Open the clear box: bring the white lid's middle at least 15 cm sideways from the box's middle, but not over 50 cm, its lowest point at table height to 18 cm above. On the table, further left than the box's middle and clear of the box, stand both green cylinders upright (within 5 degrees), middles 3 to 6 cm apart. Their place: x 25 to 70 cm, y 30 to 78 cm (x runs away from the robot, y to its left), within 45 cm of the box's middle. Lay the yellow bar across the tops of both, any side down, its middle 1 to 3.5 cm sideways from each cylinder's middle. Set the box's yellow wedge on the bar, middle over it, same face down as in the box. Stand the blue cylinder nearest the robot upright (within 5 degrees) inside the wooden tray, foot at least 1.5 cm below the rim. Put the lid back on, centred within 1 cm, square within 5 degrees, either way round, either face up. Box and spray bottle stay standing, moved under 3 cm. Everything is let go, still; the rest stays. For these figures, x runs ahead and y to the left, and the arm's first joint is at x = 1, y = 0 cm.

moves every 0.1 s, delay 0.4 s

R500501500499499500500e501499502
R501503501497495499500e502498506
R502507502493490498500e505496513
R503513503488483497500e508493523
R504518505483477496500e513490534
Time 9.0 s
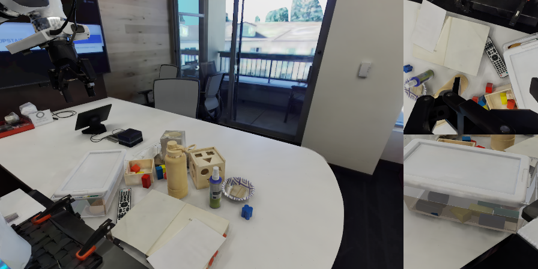C526 R407550398522596484406526524088e366458294

R505522508478471496500e517489545
R504524513474466497500e521488555
R503526518470461498500e524489565
R501529522466456499500e527492573
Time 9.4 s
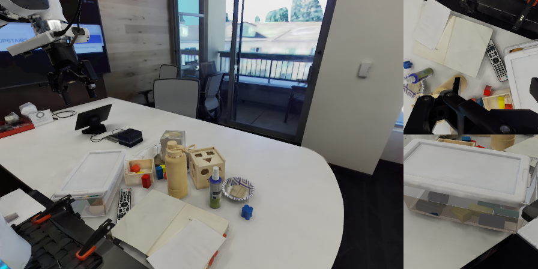C526 R407552398526595482405528514088e367458297

R498533526463453500500e530497579
R495537531461450502500e531502585
R490541535459448503500e532509588
R485545539458446505500e532516591
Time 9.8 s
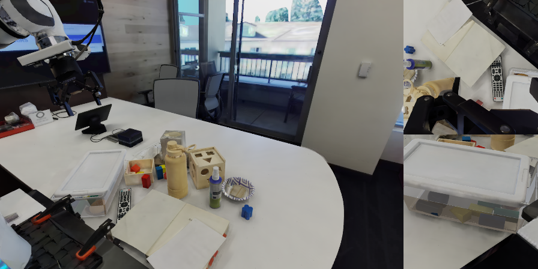C526 R408560399538588471409531473088e370455308

R479550542457445506500e530524592
R473554544457445507500e529532592
R466557546457446509500e529539590
R460560546458447509500e528546587
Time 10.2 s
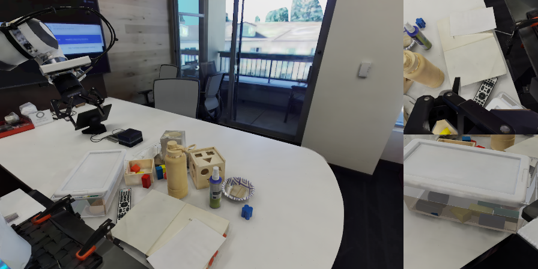C526 R406571405555576466437511423088e377455328

R454563545460449510500e526553583
R448564542462450510500e523558578
R443564538464452510500e520562572
R440561534466455510500e517565565
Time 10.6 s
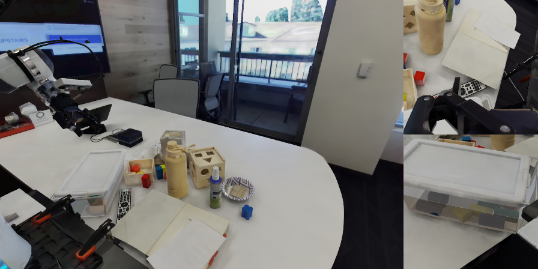C526 R398586415570566473491471405088e384462351

R438558531469458509500e514567558
R438554527472461509500e511567551
R440550524476465508500e509565544
R444545520479469507500e507562537
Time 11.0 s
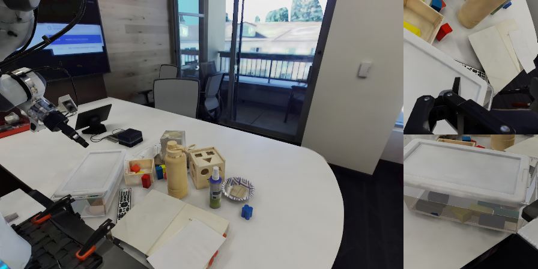C526 R383604425574566488541440431088e389475370

R450539517482473506500e505557531
R456533514484477506500e504552525
R463527512487481505500e503544520
R472520511490486503500e502536515
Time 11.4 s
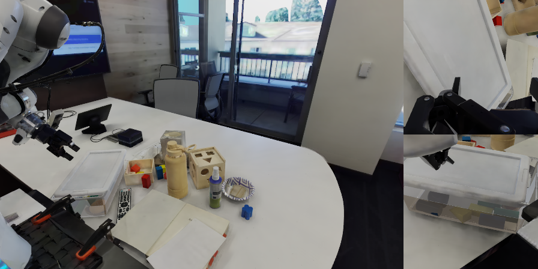C526 R365619431570571500568432472088e392491383

R481514509493490502500e501527511
R489508508496494500500e500519507
R495503507498497499500
R497500506
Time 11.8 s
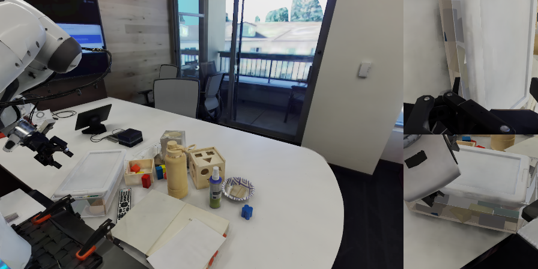C526 R352629434565576505576435499088e393503390

R498499506
R498499506
R499499506
R499500505
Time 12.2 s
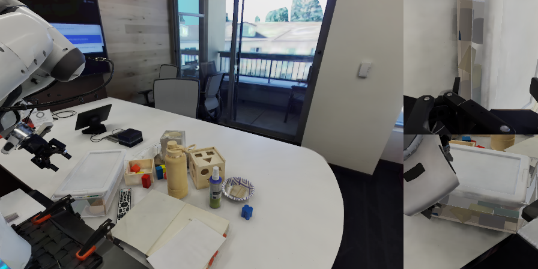C526 R348632434563577506577436507088e393508392

R499501503
R499501501
hold
hold
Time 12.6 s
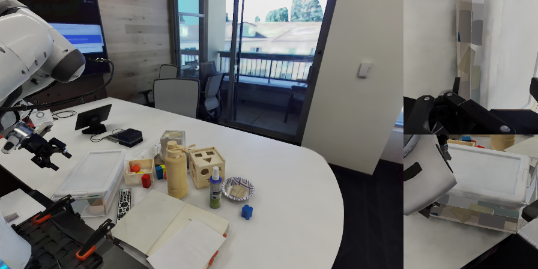C526 R348631435564577506576436507088e393508392

hold
hold
hold
R504502501500500500460
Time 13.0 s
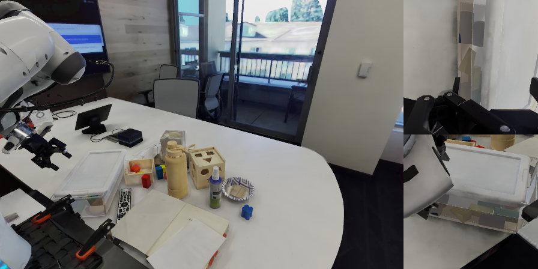C526 R348632436564576506576435508088e393510393

R507506501500500500460
R509509501500500500460
R512512500500500500466
R513515500500500501476
R513517500500500501486
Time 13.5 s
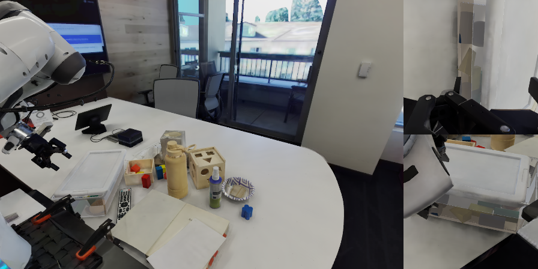C526 R348632436564576506576435508080e393510393

R513518499
R512519499
R511519499500501503500
R511520500500501504500
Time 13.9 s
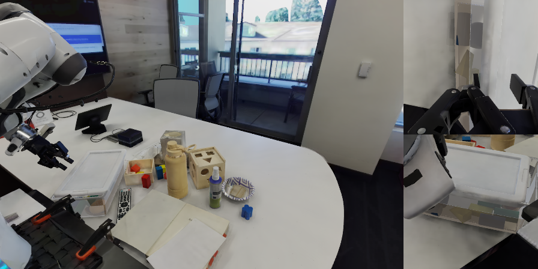C526 R351634436566575507575434508042e393511393

R507516500500501504500
R504512500500500504500
R501509499500500504500
R499507500500500504500
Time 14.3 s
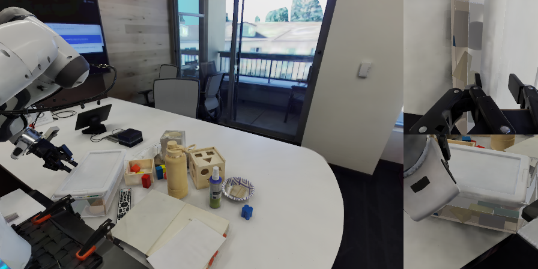C526 R355637436567574506574433508040e395513393

R499506500500500503500
R499506500500500503500
R500505499
R501503499
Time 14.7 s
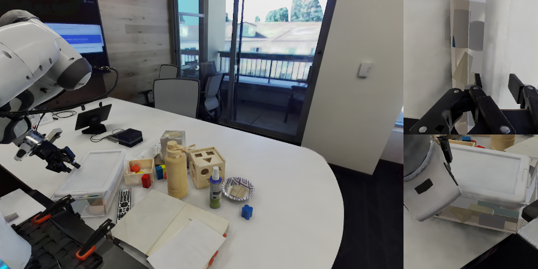C526 R356640437566575506574433508040e396514393

hold
hold
R501498499
R501498499
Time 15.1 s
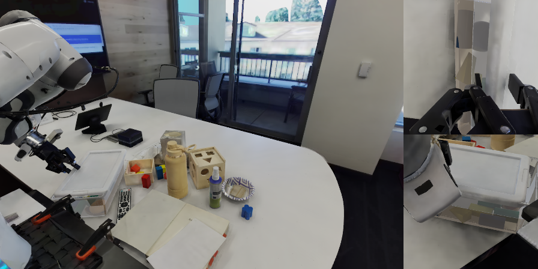C526 R356641437565576506576435508040e396514393

R501498499
R501498499
R501498499
R501498500
R501497500
R501497501
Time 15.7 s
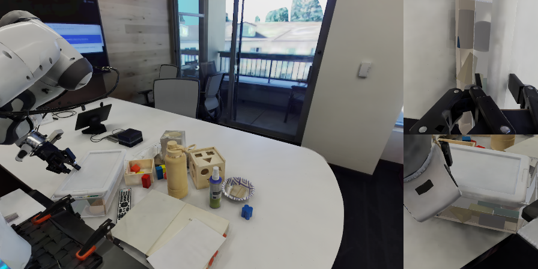C526 R356642436564577505576436508040e396514393

R501497501501500500460
R500498501501500500460
R500499500501500500463
R499501499500500500473
R498504498500500501475
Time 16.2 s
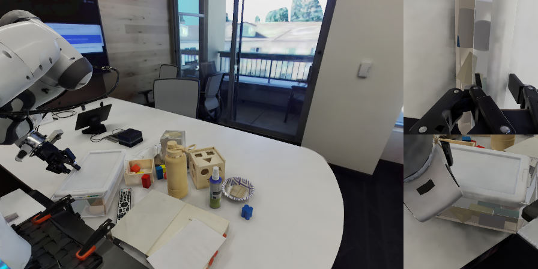C526 R356641436564577505576436508039e397514393

R498504498500501501476
R498504499500501501476
R498504499
R498503499500501498490
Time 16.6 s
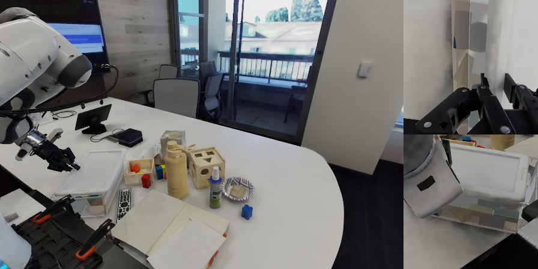C526 R357640437565576507576435508025e396513393

R499503499500501495490
R499502499500501492490
R500501499500501489490
R500499500501501487490
R500498501500502486490
R499496501500502489490
R497494502499503492490
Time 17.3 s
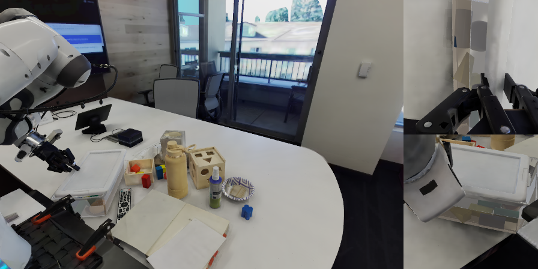C526 R357641436566575507574434508025e395513393

R496491502499503495490
R496488502499504496490
R496481501499504497490
R495475500499504497490
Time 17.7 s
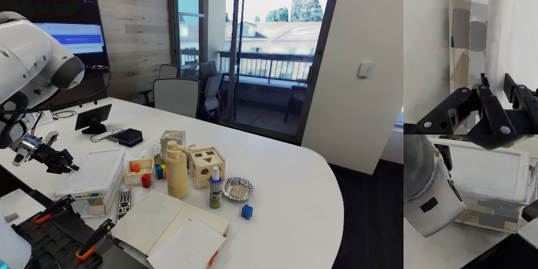C526 R356641436572569509569428508025e390514394

R494466499498503497490
R495459498498503498490
R497464498498503498490
R501470498498502497490
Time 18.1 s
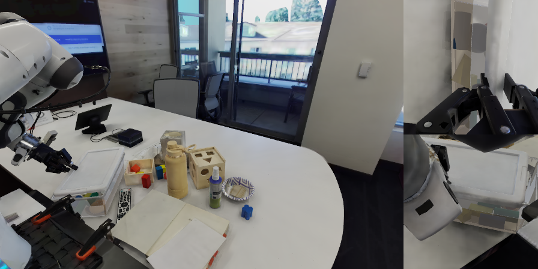C526 R354640437572569509569428508025e388514395

R506478497498501496490
R508483496498500495490
R508485495498500495490
R507485496498501495490
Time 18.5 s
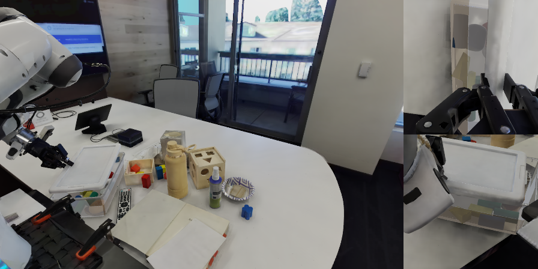C526 R351634437570571508571429506024e389512394

R505486497498501496490
R503489499
R501493501
R501497501
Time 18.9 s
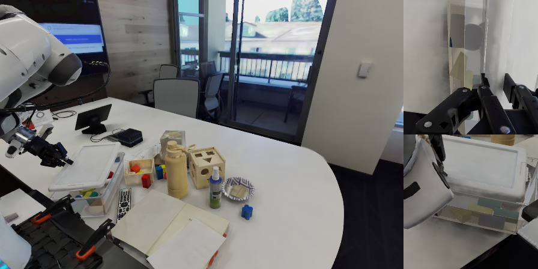C526 R351633437571570508570429506024e389511394

hold
R500502500
R499502500
R499502500
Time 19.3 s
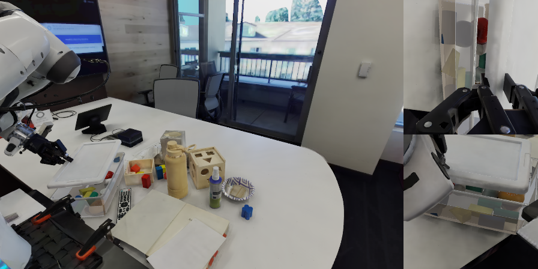C526 R352629436573568506568427507024e389510393

R499502500
R499502500
R499502500
R499502500
R499502500
R495493500502496490490
R491484500503492481490
R474482506506486470490
R456483514509481464490
R440494523510479466490
R432507527510479470490
